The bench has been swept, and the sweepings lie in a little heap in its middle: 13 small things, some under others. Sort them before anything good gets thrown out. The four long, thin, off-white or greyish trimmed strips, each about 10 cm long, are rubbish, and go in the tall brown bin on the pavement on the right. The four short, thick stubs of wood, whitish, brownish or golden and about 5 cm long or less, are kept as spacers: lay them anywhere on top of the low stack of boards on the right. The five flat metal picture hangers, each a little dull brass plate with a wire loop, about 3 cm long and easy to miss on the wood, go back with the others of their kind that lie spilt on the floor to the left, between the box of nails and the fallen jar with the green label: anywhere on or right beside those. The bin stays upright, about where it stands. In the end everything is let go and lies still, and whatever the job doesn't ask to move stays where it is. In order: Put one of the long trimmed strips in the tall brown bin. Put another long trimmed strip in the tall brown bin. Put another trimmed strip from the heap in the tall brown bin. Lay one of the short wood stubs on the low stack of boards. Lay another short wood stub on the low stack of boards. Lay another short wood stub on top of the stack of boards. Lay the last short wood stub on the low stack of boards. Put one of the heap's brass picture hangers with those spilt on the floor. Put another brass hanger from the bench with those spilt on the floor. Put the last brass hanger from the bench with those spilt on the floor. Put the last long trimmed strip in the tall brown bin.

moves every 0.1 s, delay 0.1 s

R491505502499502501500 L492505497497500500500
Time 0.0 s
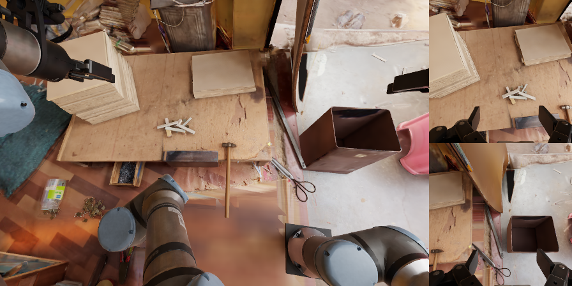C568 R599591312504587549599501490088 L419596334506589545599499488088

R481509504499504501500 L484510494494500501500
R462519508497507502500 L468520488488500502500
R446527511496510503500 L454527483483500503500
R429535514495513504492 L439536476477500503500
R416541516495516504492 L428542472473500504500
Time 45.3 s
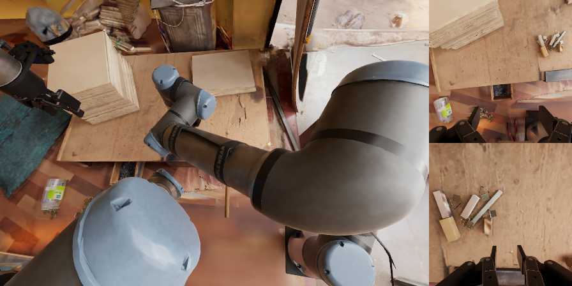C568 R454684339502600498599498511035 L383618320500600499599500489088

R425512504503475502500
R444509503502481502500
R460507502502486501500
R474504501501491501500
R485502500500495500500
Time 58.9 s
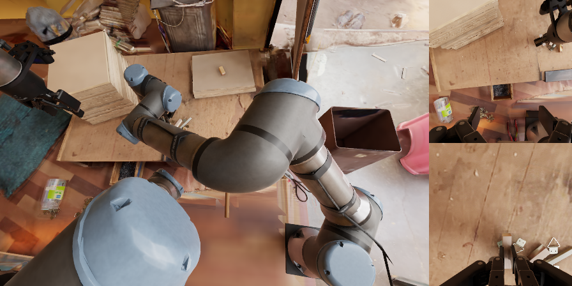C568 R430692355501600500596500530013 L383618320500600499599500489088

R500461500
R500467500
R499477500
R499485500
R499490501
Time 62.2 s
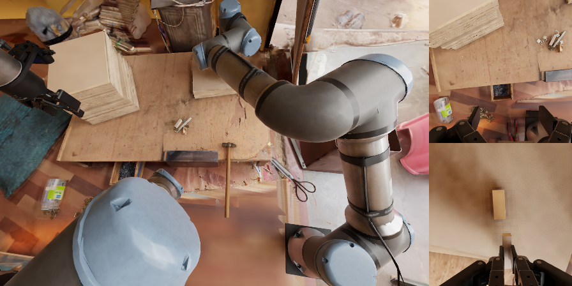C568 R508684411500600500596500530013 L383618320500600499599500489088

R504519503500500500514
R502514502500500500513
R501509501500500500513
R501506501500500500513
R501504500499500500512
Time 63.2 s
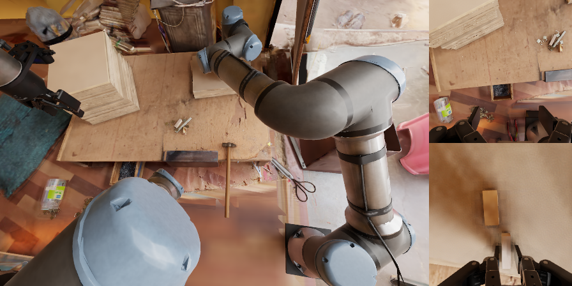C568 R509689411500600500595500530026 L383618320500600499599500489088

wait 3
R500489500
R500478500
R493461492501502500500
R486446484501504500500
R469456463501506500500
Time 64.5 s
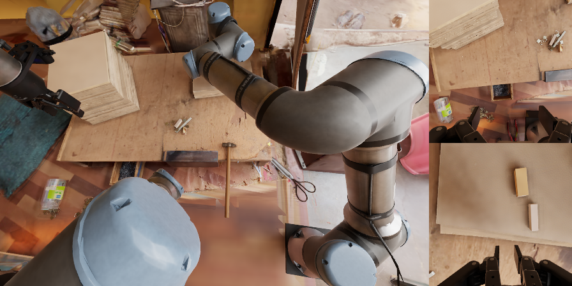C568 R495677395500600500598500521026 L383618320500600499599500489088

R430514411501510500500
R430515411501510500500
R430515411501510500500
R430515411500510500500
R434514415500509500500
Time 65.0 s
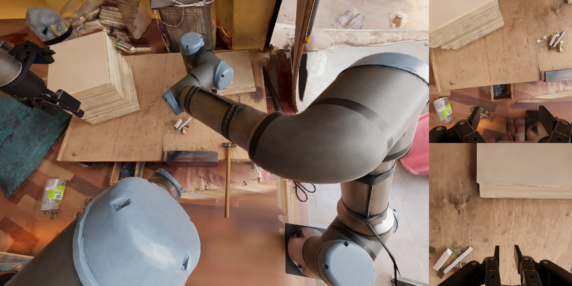C568 R472683366500600500600500510026 L383618320500600499599500489088

R437514420500509500500
R447511432500508500500
R456509443500506501500
R468506458500505501500
R476504469500503501500
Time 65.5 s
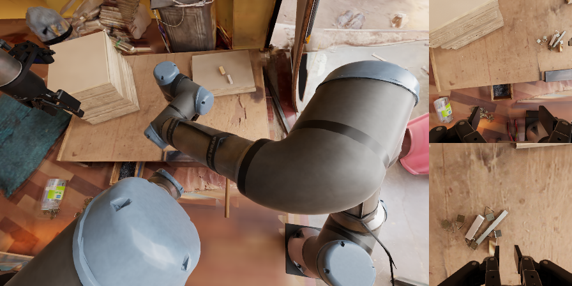C568 R456686345500600500600500501026 L383618320500600499599500489088

R485502480
R491501488
R495500493
R497499496
R498499498
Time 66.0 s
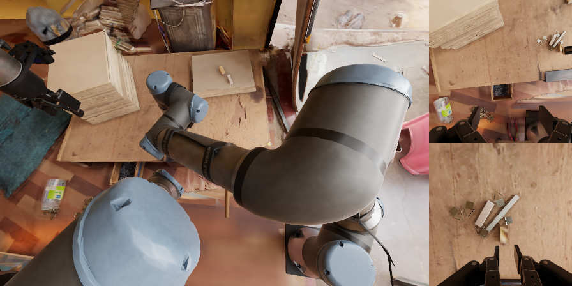C568 R453687340500600500600500500026 L383618320500600499599500489088

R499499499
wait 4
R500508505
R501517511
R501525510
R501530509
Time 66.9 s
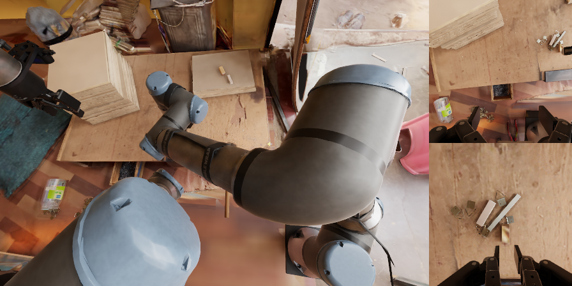C568 R452688340499600500600501500026 L383618320500600499599500489088

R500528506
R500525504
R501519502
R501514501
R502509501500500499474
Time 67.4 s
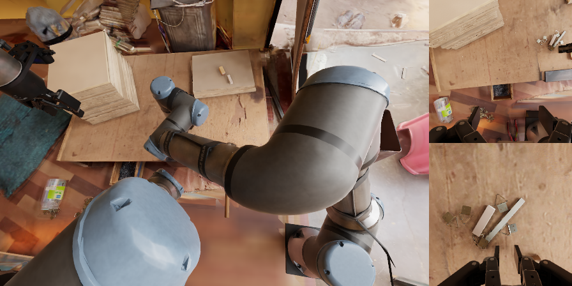C568 R452695342499600500600501500026 L383618320500600499599500489088

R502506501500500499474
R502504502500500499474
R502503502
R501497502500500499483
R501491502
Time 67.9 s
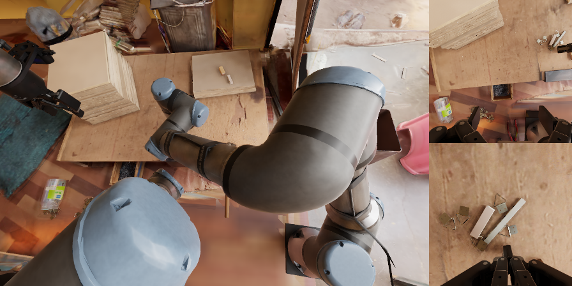C568 R452697342500600500600500500001 L383618320500600499599500489088

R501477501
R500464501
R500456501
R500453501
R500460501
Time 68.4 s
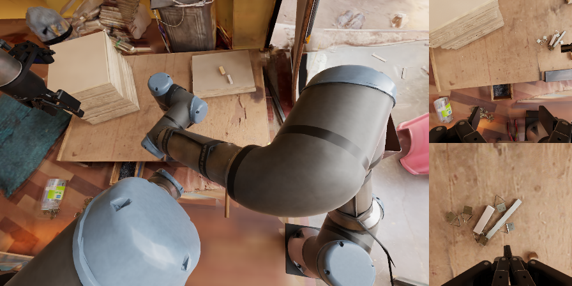C568 R452689342501600500600499500000 L383618320500600499599500489088

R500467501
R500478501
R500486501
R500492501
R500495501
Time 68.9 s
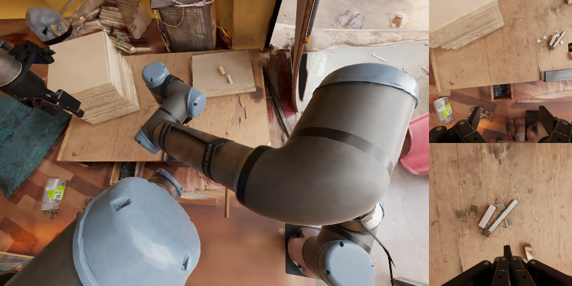C568 R452682342501600500600499500000 L383618320500600499599500489088

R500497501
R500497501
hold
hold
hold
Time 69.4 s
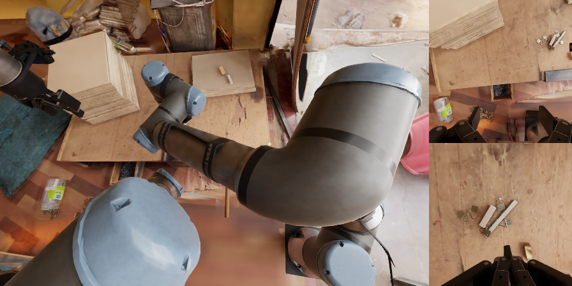C568 R452680343500600500600500500000 L383618320500600499599500489088

hold
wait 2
R507505494500496500528
R514509489500492500528
R528518479500485500528
R539525471500479500528
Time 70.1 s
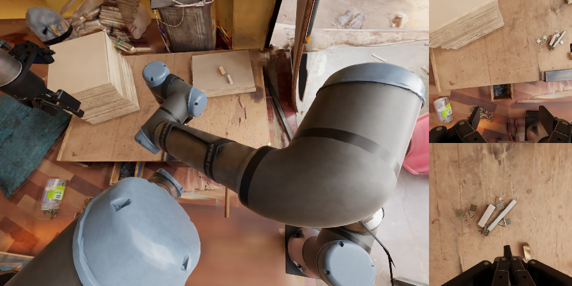C568 R454681341500600500600500504009 L383618320500600499599500489088

R539533470500480500519
R536539473500482500505
R525537480500488500500
R516534487500492500500
R509527492500496500500
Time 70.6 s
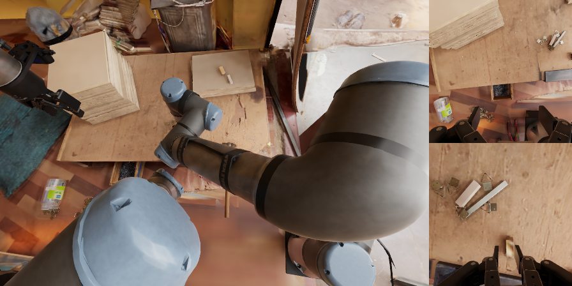C568 R464690335500600500598500521028 L383618320500600499599500489088

R505523495
R503518497
R501513498
R500508498500499500472
R500506499500499500472
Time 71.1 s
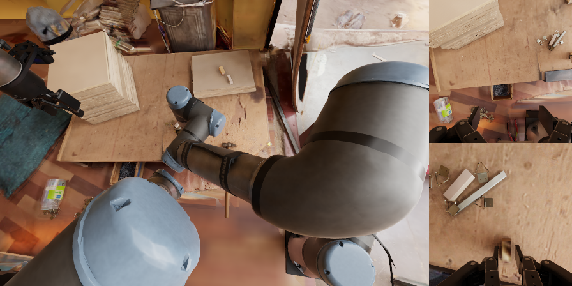C568 R466696333500600500597500523028 L383618320500600499599500489088

R500504499500499500472
R500503499
R500497499500500500480
R500491499500500500487
R500477499500500500487
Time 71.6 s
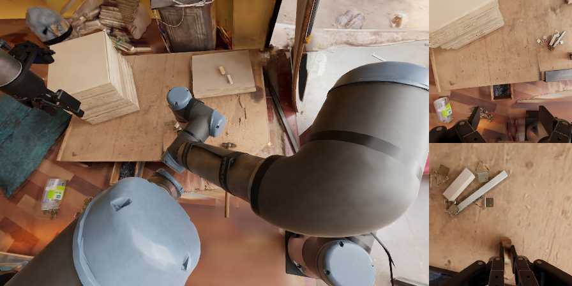C568 R466696334500600501597500524013 L383618320500600499599500489088

R500464499500500500487
R500455500
R499452501
R499459501
R499466501
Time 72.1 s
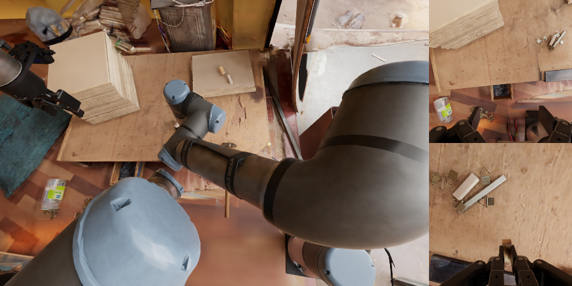C568 R466686333500600500597500524013 L383618320500600499599500489088

R499476501
R500484500
R500490500
R500493500
R499495501
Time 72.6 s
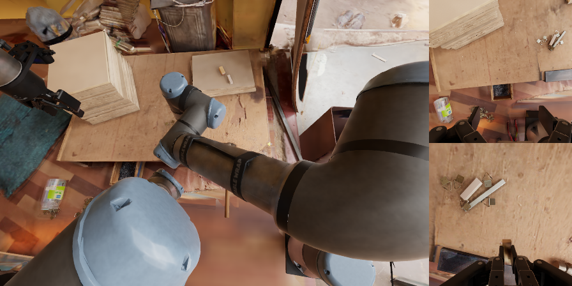C568 R466682333500600500597500524013 L383618320500600499599500489088

R499496501
R499497501
R499498501
R500499500
hold
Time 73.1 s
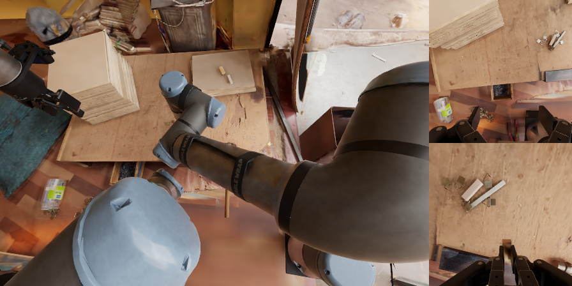C568 R466680333500600501597500524013 L383618320500600499599500489088

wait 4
R504500511
R508500521
R515499544
R521499563
R527498582
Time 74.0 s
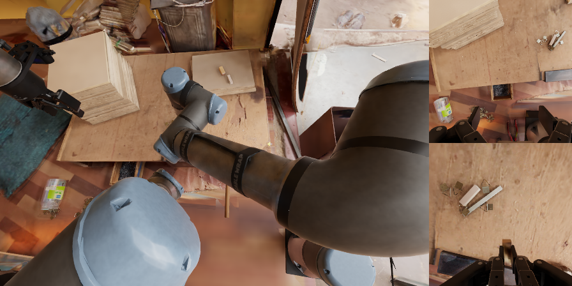C568 R467680338499600501597500524013 L383618320500600499599500489088

R532497596
R536497604
R538496609
R539496611
R539497612
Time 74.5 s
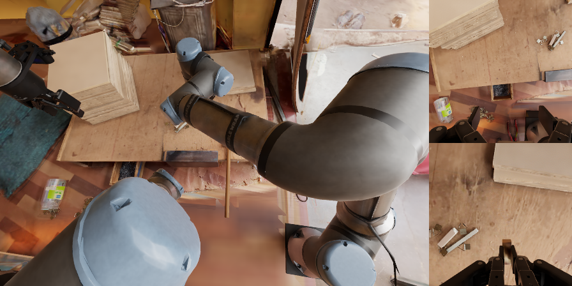C568 R477679369500600501597500524013 L383618320500600499599500489088

R539497612
R539498611
R534510595
R529522580
R521529555
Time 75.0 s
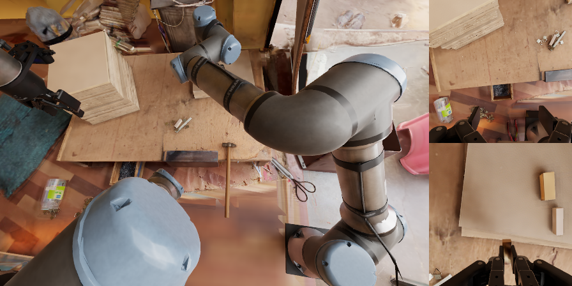C568 R486678399500600501597500524013 L383618320500600499599500489088

R514533535
R508530519
R504525510
R502518505499500500514
R501512503499500500513
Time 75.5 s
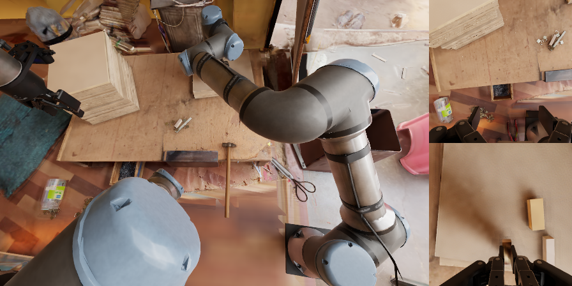C568 R491686409500600501597500524013 L383618320500600499599500489088

R501507502499500500513
R500504502500500500513
R500503501500500500512
R500502501
hold
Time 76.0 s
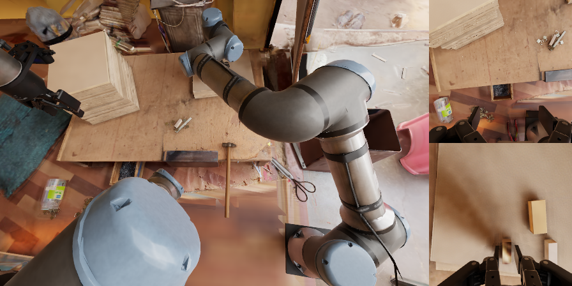C568 R491688410500600500597500524026 L383618320500600499599500489088

hold
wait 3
R500489499
R500479499
R494463492500506500500
R488447485500512500500
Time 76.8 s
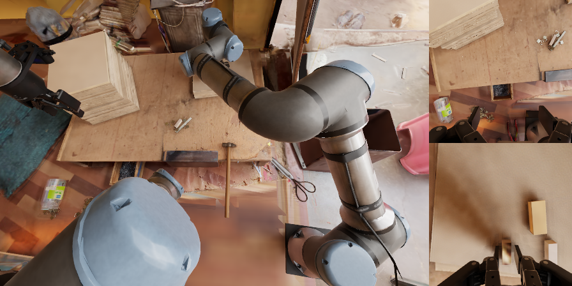C568 R491687410500600500597500523026 L383618320500600499599500489088

R470457466500519500500
R454472448500524500500
R442490433500528500500
R435503424500530500500
R431511419500530500500
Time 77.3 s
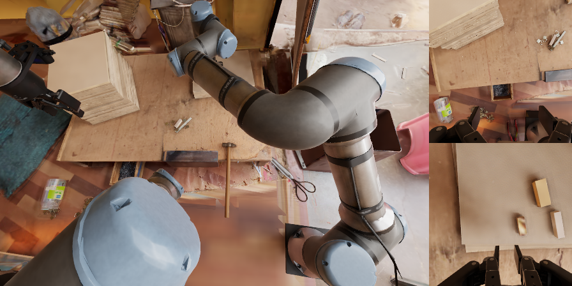C568 R479678397500600500600500501026 L383618320500600499599500489088

R430515417500531500500
R429516416500531500500
R429517415500531500500
R433516420500529500500
R437515425500527500500
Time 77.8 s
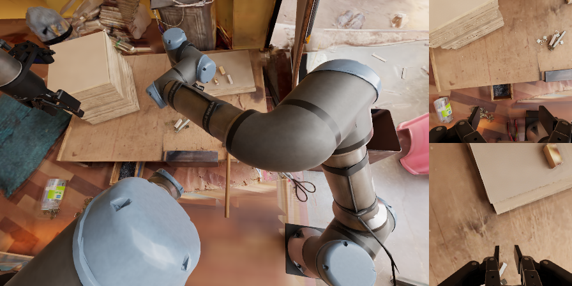C568 R458683373500600500595500469026 L383618320500600499599500489088

R447513437500523500500
R456510447500519500500
R468507461500514500500
R476505471500510500500
R485502481500506500500
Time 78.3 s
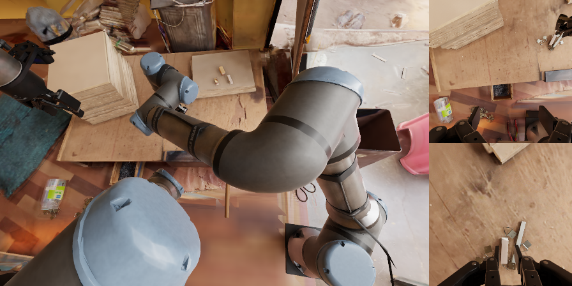C568 R445687357500600500587500451026 L383618320500600499599500489088

R491501488500503500500
R495499493
R497499496
R499498497
R499498498
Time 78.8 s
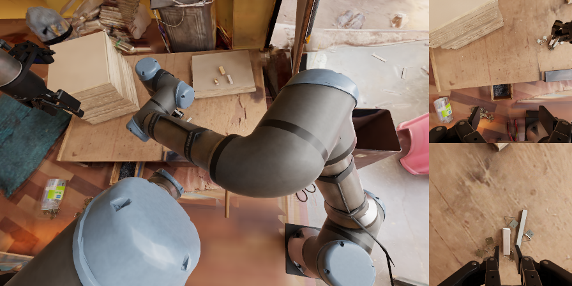C568 R442687354500600500585500448026 L383618320500600499599500489088

R500498498
hold
hold
hold
hold
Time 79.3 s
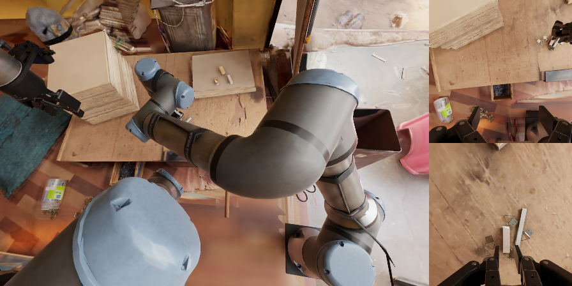C568 R442687353500600500585500448026 L383618320500600499599500489088

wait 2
R502509505
R505517509
R505524509
R505530508
R504528505
R502525503
R502519502
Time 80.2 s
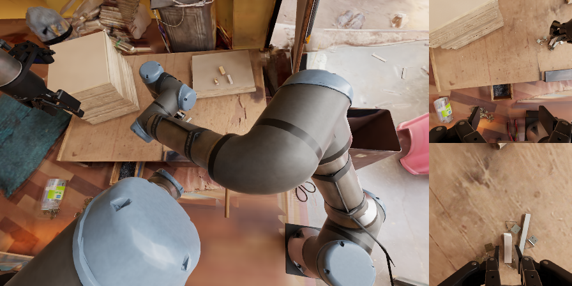C568 R443692355500600500585500448026 L383618320500600499599500489088

R501514501
R502509501500501500474
R502506501500501500474
R502505501500501500474
R502504501
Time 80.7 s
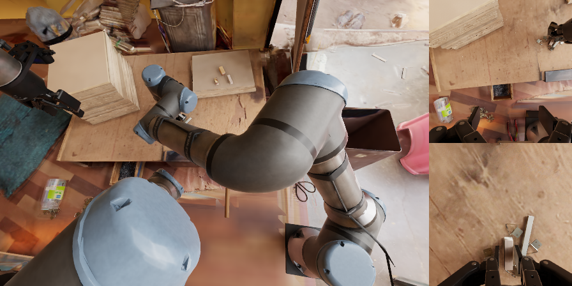C568 R443696356500600500585500447018 L383618320500600499599500489088

R502498501500500500482
R502492501500500500488
R502479500500500499488
R502466500500500499488
R500456501
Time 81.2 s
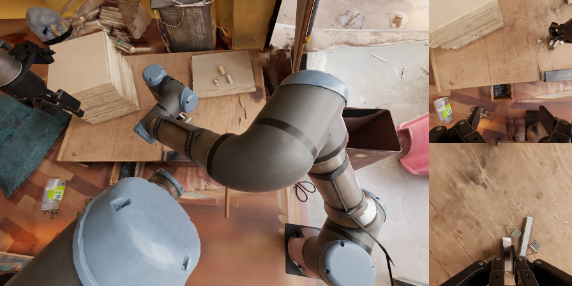C568 R444695356500600500585500447012 L383618320500600499599500489088

R499451501
R499458500
R499465500
R499476500
R498484500
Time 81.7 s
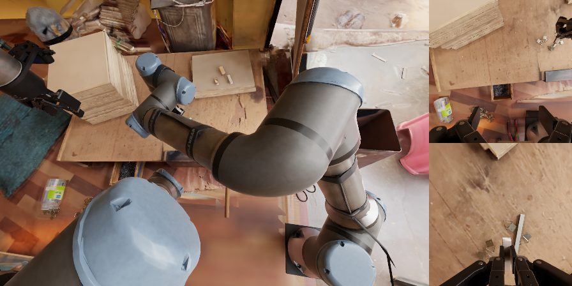C568 R444683356501600500585499447012 L383618320500600499599500489088

R498489500
R498492500
R498494500
R498494500
R499495500
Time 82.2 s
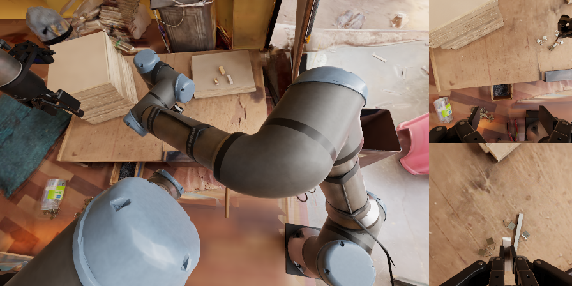C568 R444681356501600500585500447012 L383618320500600499599500489088

R499496500
R499498500
hold
hold
hold
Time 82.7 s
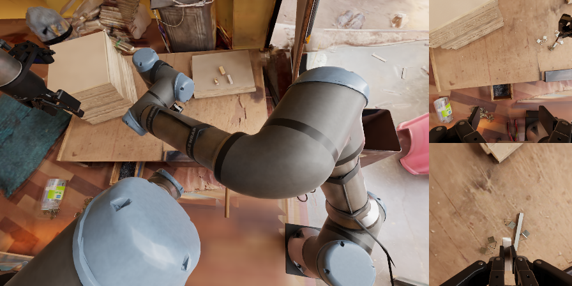C568 R444680356500600501585500447012 L383618320500600499599500489088

hold
R506501509
R511500519
R522499538
R531499555
R541498572
R548497585
R553497593
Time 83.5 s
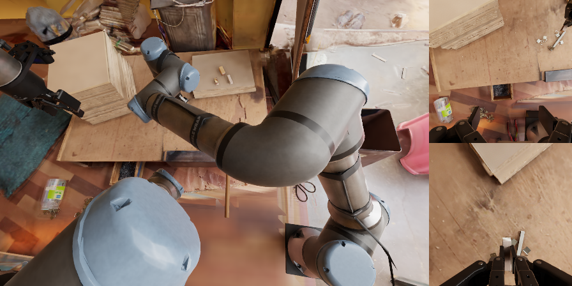C568 R450679368500600501585500447012 L383618320500600499599500489088

R555497597
R556498598
R556498597
R548511582
R540523567
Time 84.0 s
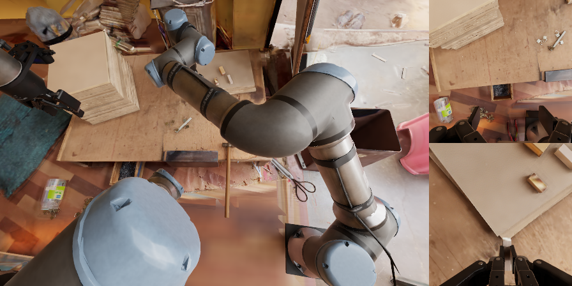C568 R466677400500600501585500447012 L383618320500600499599500489088

R528530546
R518533528
R511530516
R506525508
R504518505500500500514
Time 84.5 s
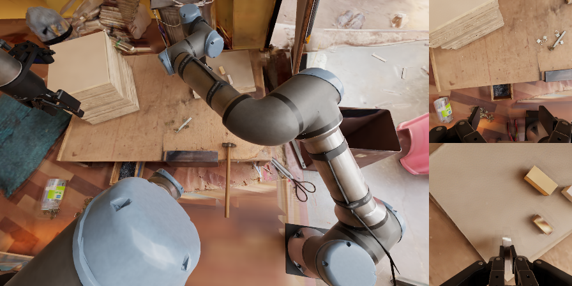C568 R473685411500600501585500447012 L383618320500600499599500489088

R503512503499500500513
R502509501499500500513
R502507500499500500513
R501504500499500500512
R502504500
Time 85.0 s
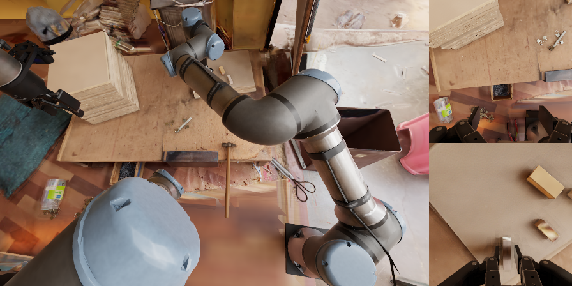C568 R473688411500600500585500448025 L383618320500600499599500489088

R502503500
R501502500
hold
hold
hold
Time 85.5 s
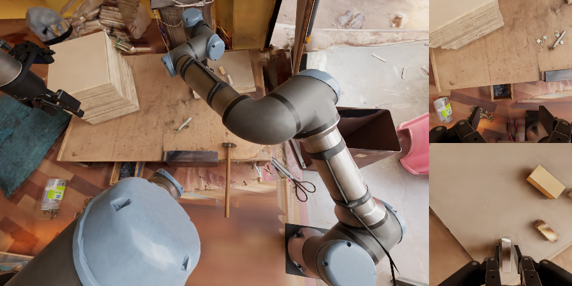C568 R474688411500600500585500447025 L383618320500600499599500489088

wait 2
R500489500 L507507504500497500500
R500478500 L514514508500495500500
R505458495501494500508 L528530516500490500491
R509440491501489500508 L541543522500486500491
R525432475501482501518 L554557529500482500484
R539431460501477500518 L563566534501479500484
R553435446500474500525 L569572538501477500485
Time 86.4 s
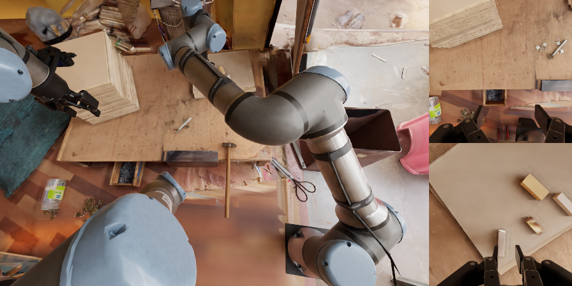C568 R477674408500600500590500456033 L394629327500600500600500502078

R561439437500472500520 L573576540501475500486
R567442432500472500525 L575578540500475500485
R569445429500471500520 L576579540500474499485
R570446428500471500525 L577579540500474499485
R571446427501471500520 L577579540500474500486
